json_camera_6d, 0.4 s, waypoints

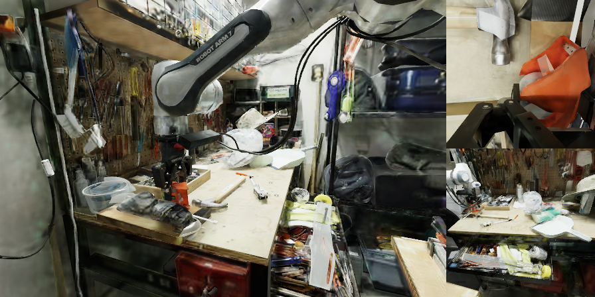R -132 126 606, 2 98 19, -45 18 -87, 61. Camera 291, -2 -98 -19
{"arm": {"position": [-0.132, 0.126, 0.606], "rotation": [0.893, 0.070, -0.445, -0.450, 0.183, -0.874], "gripper": 0.061}}

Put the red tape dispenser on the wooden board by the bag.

{"arm": {"position": [-0.147, 0.127, 0.610], "rotation": [0.894, 0.066, -0.443, -0.448, 0.179, -0.876], "gripper": 0.021}}
